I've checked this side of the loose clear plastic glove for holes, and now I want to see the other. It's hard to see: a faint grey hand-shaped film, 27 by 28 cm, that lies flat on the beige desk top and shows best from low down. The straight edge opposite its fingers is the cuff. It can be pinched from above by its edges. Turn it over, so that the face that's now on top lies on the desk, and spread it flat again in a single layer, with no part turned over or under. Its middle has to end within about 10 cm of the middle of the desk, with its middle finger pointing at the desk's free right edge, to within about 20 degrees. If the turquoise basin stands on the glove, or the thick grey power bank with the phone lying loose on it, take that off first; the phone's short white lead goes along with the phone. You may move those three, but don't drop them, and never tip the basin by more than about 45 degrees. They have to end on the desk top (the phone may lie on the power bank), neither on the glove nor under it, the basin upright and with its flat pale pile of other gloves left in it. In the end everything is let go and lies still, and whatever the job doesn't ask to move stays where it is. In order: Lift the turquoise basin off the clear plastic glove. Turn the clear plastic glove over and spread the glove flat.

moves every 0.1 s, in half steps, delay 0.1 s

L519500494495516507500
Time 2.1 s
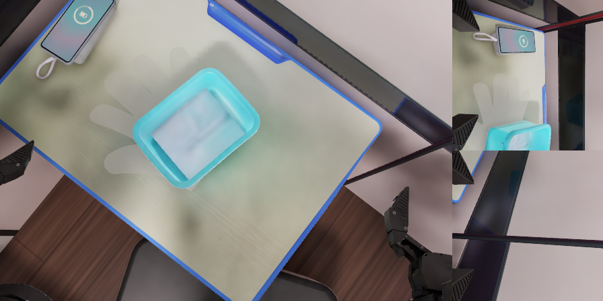C580 R585698274516527595599498484108e554671128 L415700301553558561575501434108e409681186

L537500488488530514495
L554502481484546522488
L566504478483554526489
L574504475486560532483
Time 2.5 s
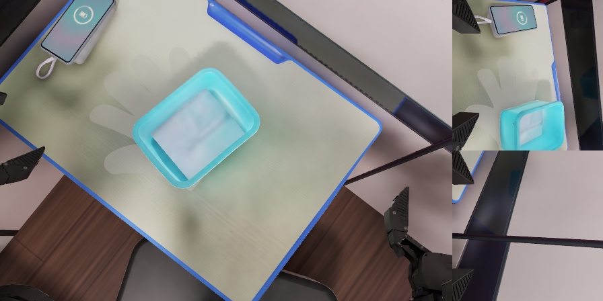C580 R585698274516527595599498484108e554671128 L423700298558569542557503418102e397675191

L577504473488564536488e405426578
L581504470492568537484e412420591
L579504468497568539489
L577504469501568538484
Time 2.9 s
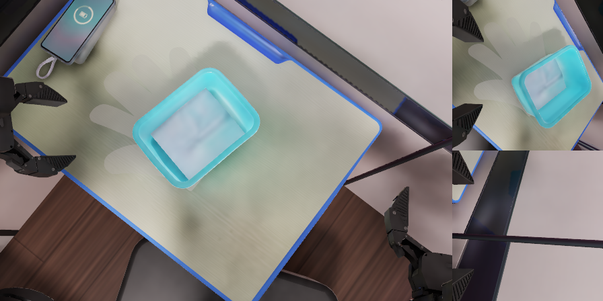C580 R585698274516527595599498484108e554671128 L438700293550586512513506401084e380661209

L577504471504568538488
L577502473512568535484
L577502473516568534489
L573502471518564532485e518354651
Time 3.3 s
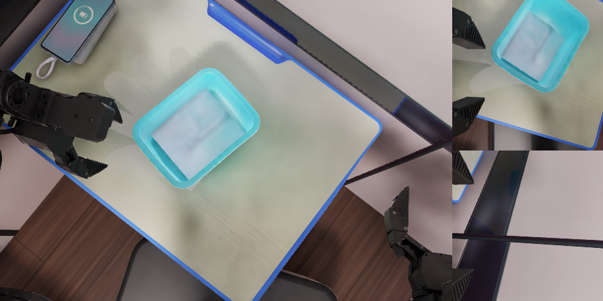C580 R585698274516527595599498484108e554671128 L454700288527596499463509407068e374642235

L565500474520562530489
L552502478519552522488
L538502481516542516493
L520502485507522509500
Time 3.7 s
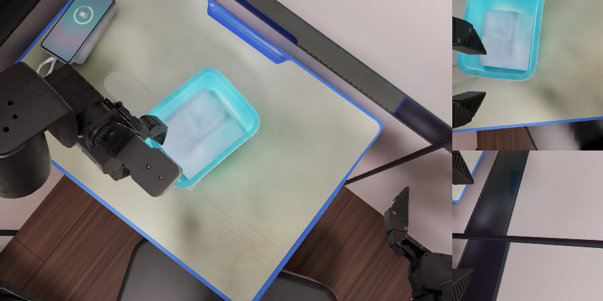C580 R585698274516527595599498484108e554671128 L467700284510599506429511431053e381615261

L505500493500506504500e516480514
L500502500
hold
hold
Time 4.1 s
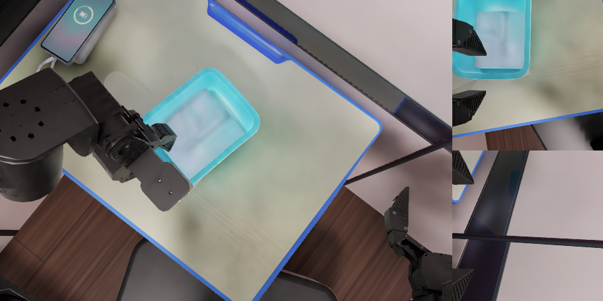C580 R585698274516527595599498484108e554671128 L469701283508599507424510435051e386609266

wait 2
L500516498
L500532500
L500550500
L500558502
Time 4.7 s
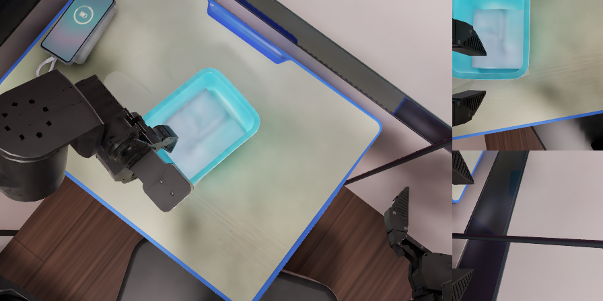C580 R585698274516527595599498484108e554671128 L469705283508599507424511436051e387610267

L498554500
L498548500
L498534500
L498522500
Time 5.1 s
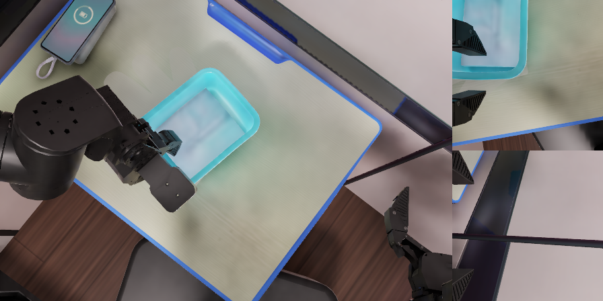C580 R585698274516527595599498484108e554671128 L469715283508599507424510436051e390611271

L498510502502500500460
L498504502502500500460
L500500500500500500460
L500498502500500500476
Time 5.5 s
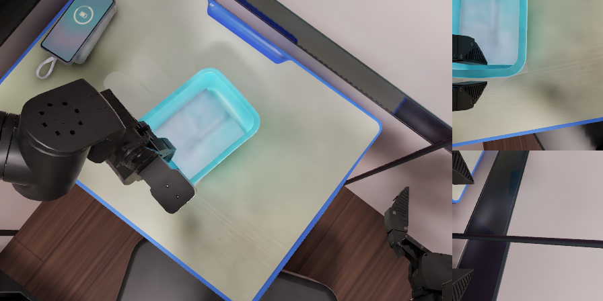C580 R585698274516527595599498484108e554671128 L469717283508599507424510436018e391612272

L500498502500500500489
L500500502500500500491
L502500502500500500491
L500500502500500500491
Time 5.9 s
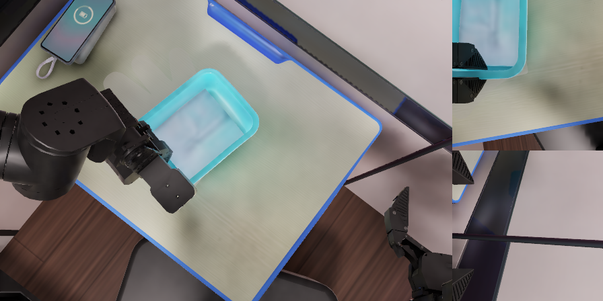C580 R585698274516527595599498484108e554671128 L469717283508599507424510436010e391612272

hold
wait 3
L504486502
L508472503500504500491
L528466517502518498491
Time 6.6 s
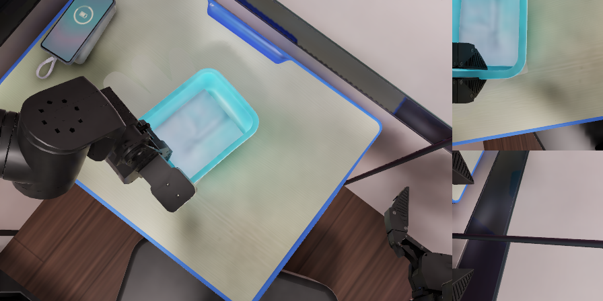C580 R585698274516527595599498484108e554671128 L469715283507600506424509436010e392611273

L543466525502530498491
L565476543502544500491
L583486553502554500491
L592496560502562500491
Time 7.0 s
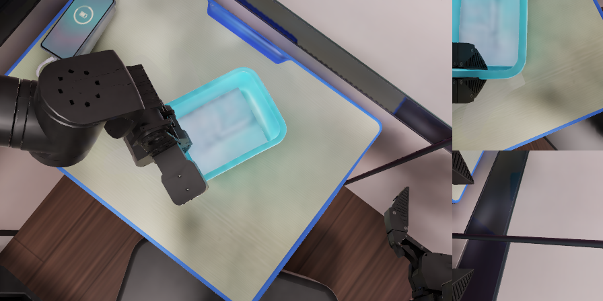C580 R585698274516527595599498484108e554671128 L480710288509599504410510458010e400606278

L596500561502566500491
L600502563502566500491
L604502562500566500491
L604504562500566500491
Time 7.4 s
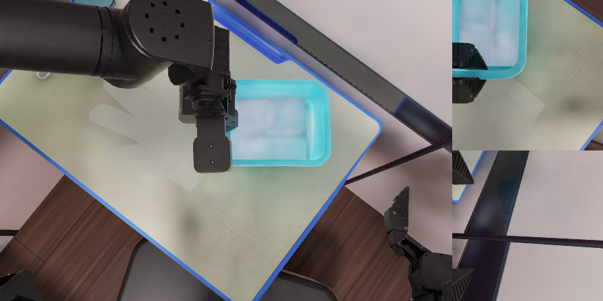C580 R585698274516527595599498484108e554671128 L499710300510600499401510507010e424604288

L604504564500566498491e642546523
L593508557500558498491e636558510
L584514548500548498491
L564522533500534498491
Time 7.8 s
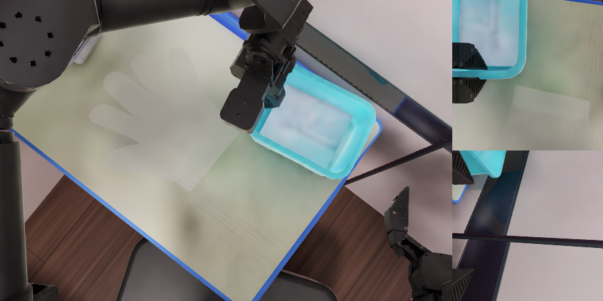C580 R585698274516527595599498484108e554671128 L517711311508600495415509551010e452612292

L549526522500524498491
L524524511500512498491
L514520500
L504512500e500524500
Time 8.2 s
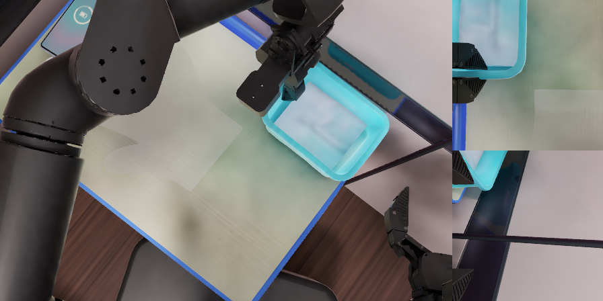C580 R585698274516527595599498484108e554671128 L525716315508600494424510564010e468620290

L503504496e500518500
L505500493
L505500495
L505500495
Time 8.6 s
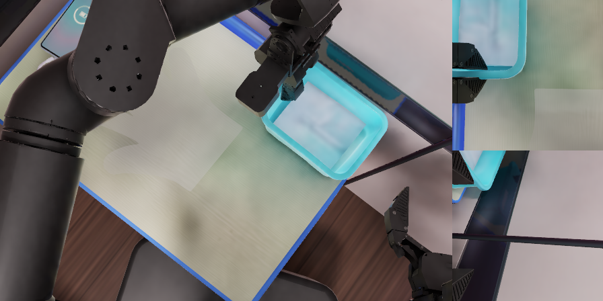C580 R585698274516527595599498484108e554671128 L524717316508600494423510563010e467622290

L505500495
L504500498
hold
hold
hold
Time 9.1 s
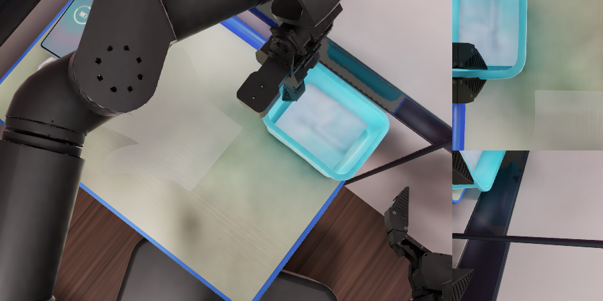C580 R585698274516527595599498484108e554671128 L525717315508599494423510564010e467622290

L500500500500500500540
L500500500500500500540
L500500500500500500535
L500500500500500502517
L500500500500500502506
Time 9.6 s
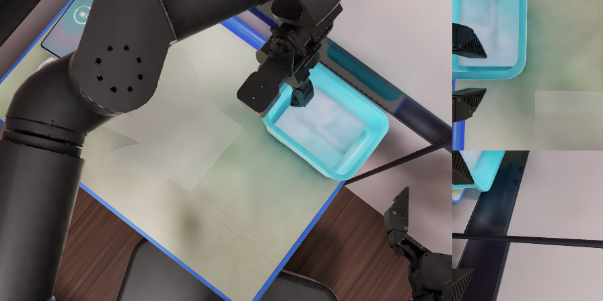C580 R585698274516527595599498484108e554671128 L525717315508599494423510564046e468622290

hold
L496502500
hold
hold
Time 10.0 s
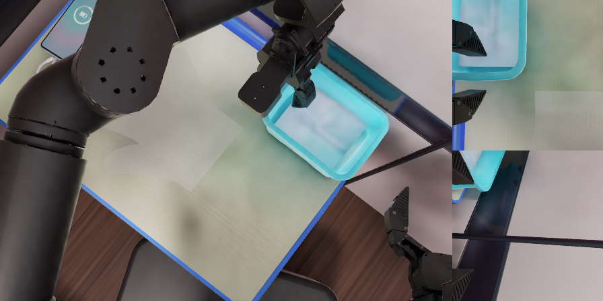C580 R585698274516527595599498484108e554671128 L525717315508600494424510564049e468622290

L498480500
L498460502502500502500
L494438501504500503500
L487430493
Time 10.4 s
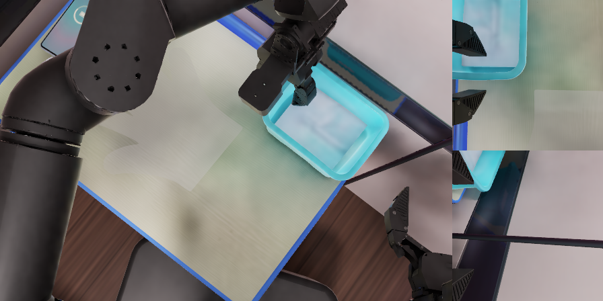C580 R585698274516527595599498484108e554671128 L525712315507600494423509563049e466619290

L474430483504500503500e443458511
L462434472505500505500e429456510
L454458451502502502495
L443478444504502502495
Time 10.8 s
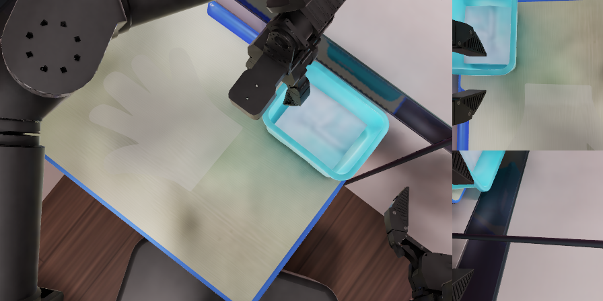C580 R585698274516527595599498484108e554671128 L518699311504600497422505563049e455611292

L432512438502502504492
L434534435500502504494
L436558439500500504493
L441568445
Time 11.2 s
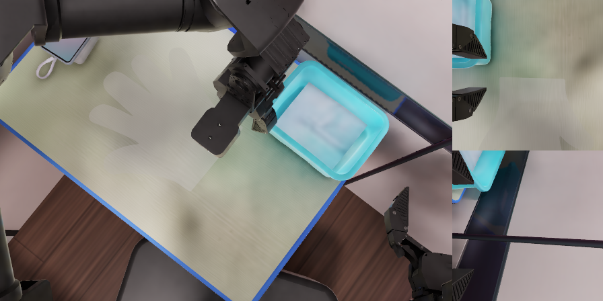C580 R585698274516527595599498484108e554671128 L506703300502600499422502562042e439608292

L450578450500502502495
L459582457
L470572465
L475560473498500502500
